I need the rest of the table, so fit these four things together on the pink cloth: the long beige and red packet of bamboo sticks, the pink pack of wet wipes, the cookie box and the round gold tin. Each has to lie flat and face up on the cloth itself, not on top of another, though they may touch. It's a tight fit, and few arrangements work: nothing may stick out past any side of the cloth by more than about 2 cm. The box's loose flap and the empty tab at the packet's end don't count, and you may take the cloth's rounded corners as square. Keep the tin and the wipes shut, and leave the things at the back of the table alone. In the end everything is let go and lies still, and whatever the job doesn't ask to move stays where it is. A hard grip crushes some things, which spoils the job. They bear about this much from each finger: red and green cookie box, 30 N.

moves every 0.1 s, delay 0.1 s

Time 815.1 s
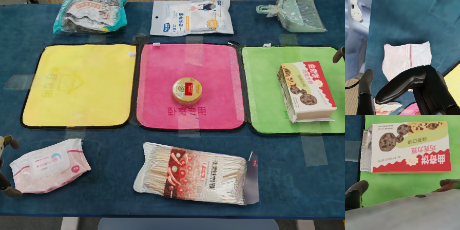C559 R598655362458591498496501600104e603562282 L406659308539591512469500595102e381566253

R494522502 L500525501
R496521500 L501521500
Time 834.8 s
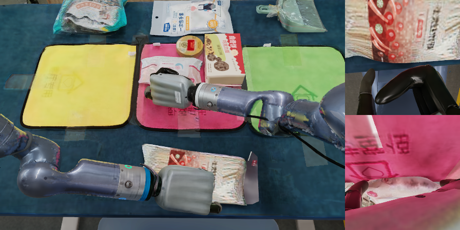C559 R492668370504574567400499506104e559593295 L501662293500600497600500490096e419567302

L501507498
L501507499
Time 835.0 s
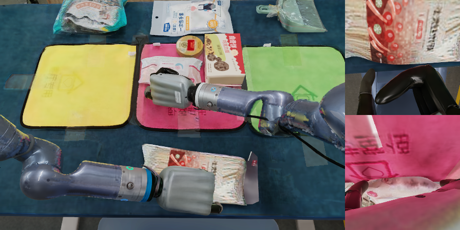C559 R492668370504574567400499506104e559593295 L501663293500600497600499491096e419568301

L501507499
L501508498
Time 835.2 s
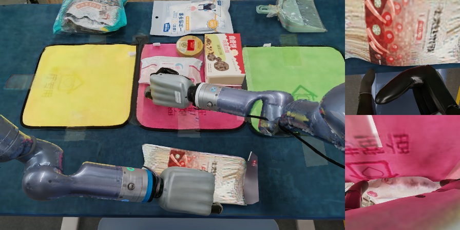C559 R492668370504574567400499506104e559593295 L501665293500600497600499491096e420569301

L500508498
L500508498
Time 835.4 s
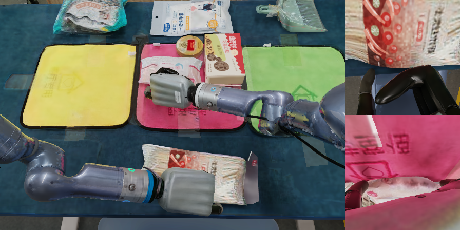C559 R492668370504574567400499506104e559593295 L502666293500600497600499491096e420570301

L500507499
L500506498
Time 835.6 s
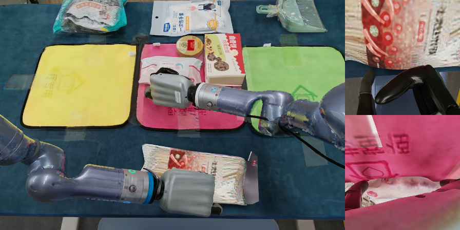C559 R492668370504574567400499506104e559593295 L502667293500600497600499491096e420572301

L500506498
L500507498
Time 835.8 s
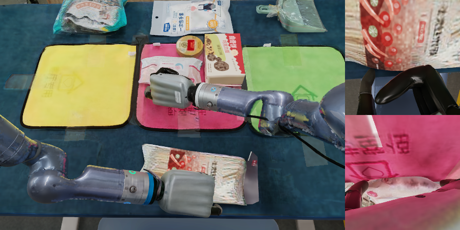C559 R492668370504574567400499506104e559593295 L502668293500600497600499491097e421572301

L500506498
L500504498
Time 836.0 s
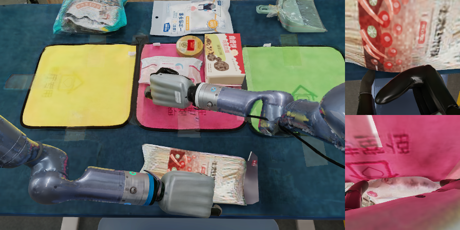C559 R492668370504574567400499506104e559593295 L502670293500600497600499491097e421573301

L501503498
L500504498
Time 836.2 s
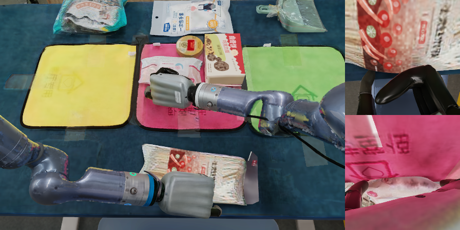C559 R492668370504574567400499506104e559593295 L502670293500600497600499491097e421574301

L500504498
L500504499
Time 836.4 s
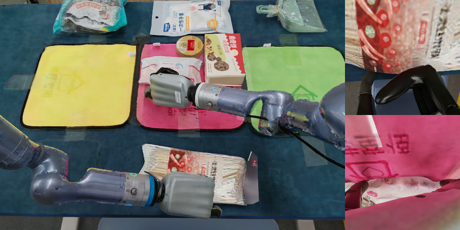C559 R492668370504574567400499506104e559593295 L502671293500600497600499491097e421574300

L500504499
L500500500
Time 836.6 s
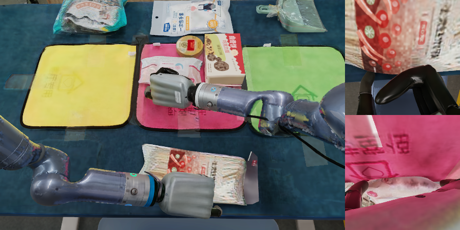C559 R492668370504574567400499506104e559593295 L502671293501600497600499491097e421575300

hold
L499499500
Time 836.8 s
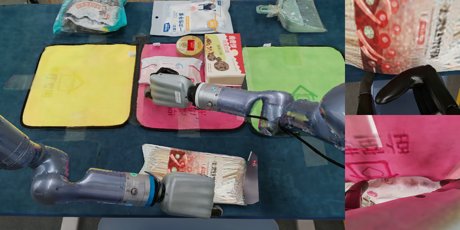C559 R492668370504574567400499506104e559593295 L502671293501600497600499491097e421575300

hold
hold
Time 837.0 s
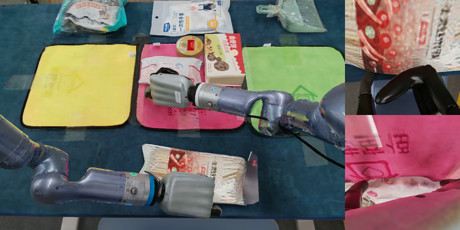C559 R492668370504574567400499506104e559593295 L502671293500600496600499491097e421574301

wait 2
R500499499 L501498502
R501498497 L501496505
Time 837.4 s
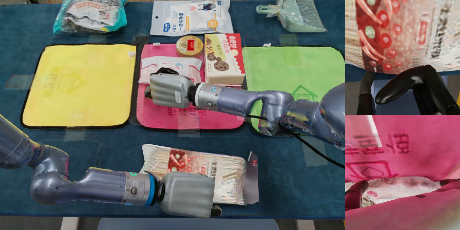C559 R492667370504574567400499506104e559593295 L502671293500600496600499491097e422574301

R502496495 L503497511501499499500
R504495495 L504499515501498499500
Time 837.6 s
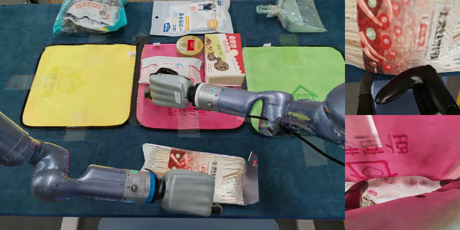C559 R492667370504574568400500506104e560592295 L502670294500600496600499491097e422573301

R507493494499501501500 L505499520500497500500
R511491492498502501500 L506499521500497500500
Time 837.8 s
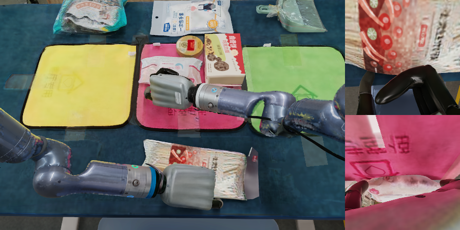C559 R492666368504574567400499506104e563591295 L503670298501600496600499493097e423573301

R519488490496504501500 L505499523501497500500
R526485488495505501500 L504500523501497500500
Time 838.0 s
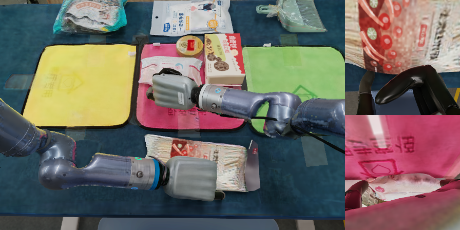C559 R494664366504575566400499508104e569589295 L504670302501600496600499496097e424572302

R539482487492508502500 L505500522501497499500
R548479486489511503500 L505500522501497499500
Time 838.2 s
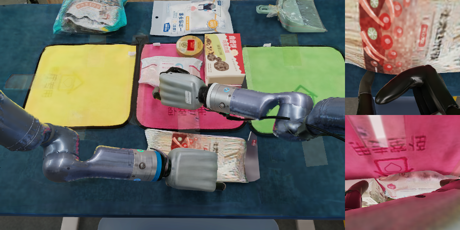C559 R500661364506578562401498512104e577585294 L504670307501600496600499498097e425571303

R558478488487514504500 L504500522500496500500
R561479488485516505500 L504499523500496500500
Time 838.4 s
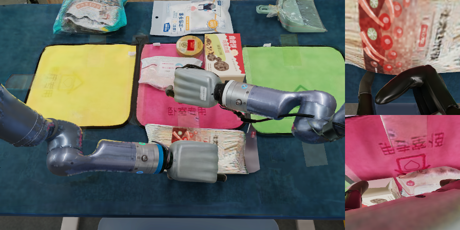C559 R510657360508583555402496521104e587581291 L505670311501600496600499501097e427571303

R564481489485517504500 L504500523501497500500
R564481489485516504500 L503500523501497500500
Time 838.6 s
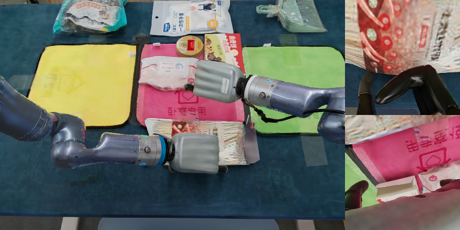C559 R522653358510589544406495533104e595574286 L506670315501600496600499504097e428571304

R564482489485515504500 L503499519
R565482490487514503500 L503499517501498500500
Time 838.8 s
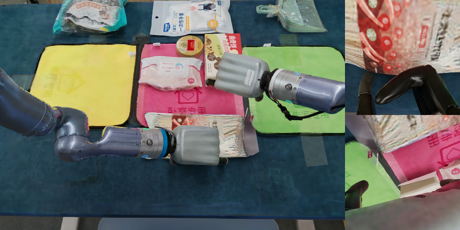C559 R534649355510594531410495544104e601566283 L506670320501600496600499506097e430571304

R558485491490511502500 L502500509
R552489492493508501500 L501501502
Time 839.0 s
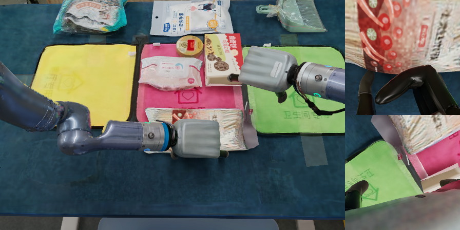C559 R546646352510597521415497553104e604557280 L507669323501600497600499507097e431570304

R536496495496504499500
R524501498499502499500
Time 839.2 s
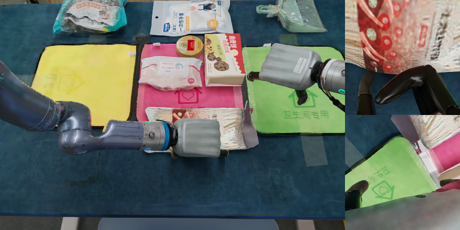C559 R555645351509598515418499558104e605552279 L507670323501600497600499507097e431571304

R509502498
R504502498
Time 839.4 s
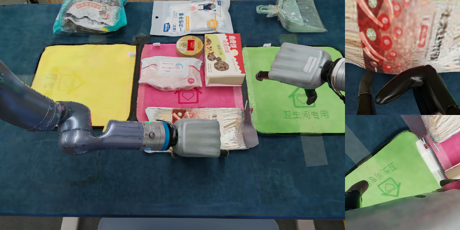C559 R558645351510598515419499559104e605550278 L507670323501600497600499507097e431571304

R501501498
R501501498
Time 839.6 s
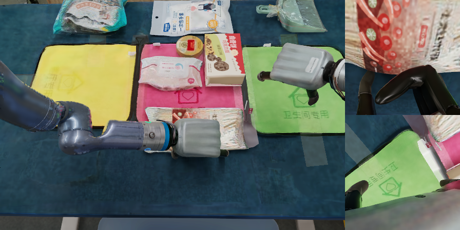C559 R559645351510598515419499559104e605550278 L507670323501600497600499507097e431571304

R501501498
hold
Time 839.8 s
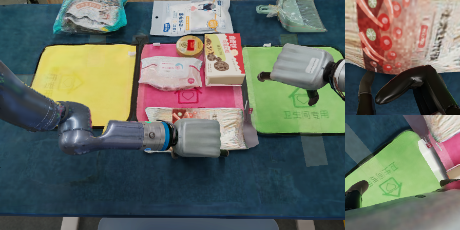C559 R559645350510598515419499559104e605550278 L507670323501600497600499507097e431571304

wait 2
L500500506
L500500512
L500500518
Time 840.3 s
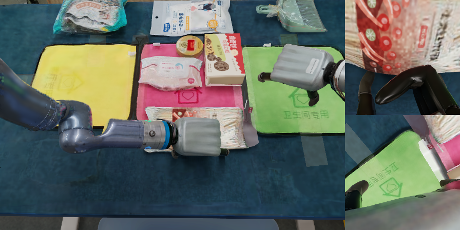C559 R559645350510598515419499559104e605550278 L507670324501600496600499508097e431571304

L500501519
L499500518
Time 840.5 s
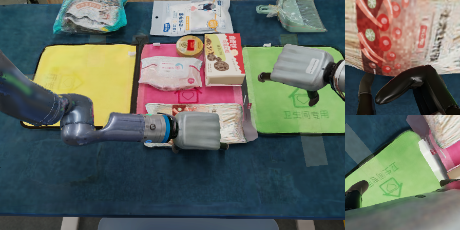C559 R559645350510598515419499558104e605550278 L507670328502600496600499508097e433570305

L499500517
L500498515
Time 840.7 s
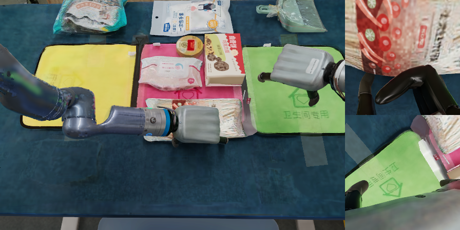C559 R559645350510598515419499558104e605550278 L507670332502600496600499508097e435570305

L500497513
L500497509
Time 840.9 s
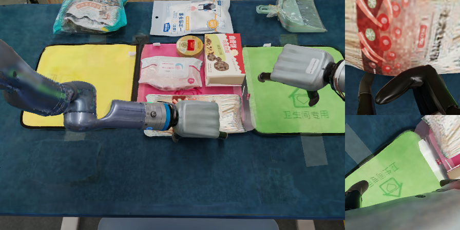C559 R559645350510598515419499558104e605550278 L508669335501600496600499508097e437570305

L500499508
L500500504
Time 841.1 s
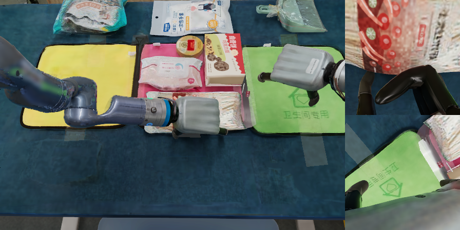C559 R559645350510598515419499558104e605550278 L508669336501600497600499508097e438570306

hold
hold
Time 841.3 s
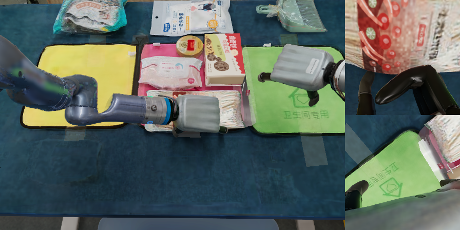C559 R559645350510598515419499558104e605550278 L508669337501600497600499508097e438570306

hold
L499496496
L498491492
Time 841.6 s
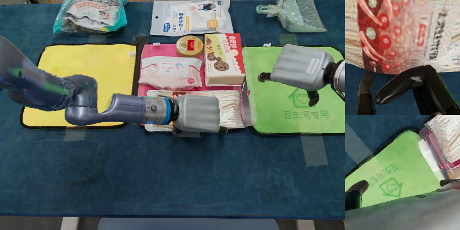C559 R559645350510598515419499558104e605550278 L508669337501600497600499507097e438570306

L495485490499497499500
L490482489499495499500
